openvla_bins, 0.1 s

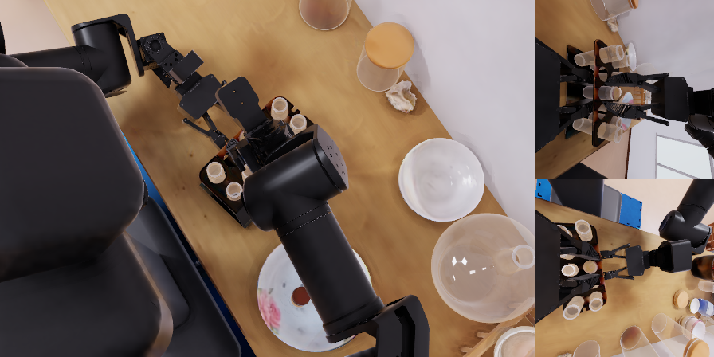R -37 -68 1146, -28 -17 94, 80 -59 14, 33. L -36 -57 1195, 69 71 12, -69 70 -16, 28. Camera 1203, 0 -22 -97

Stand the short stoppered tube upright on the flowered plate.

128 128 128 128 128 128 0 128 128 128 128 128 128 0
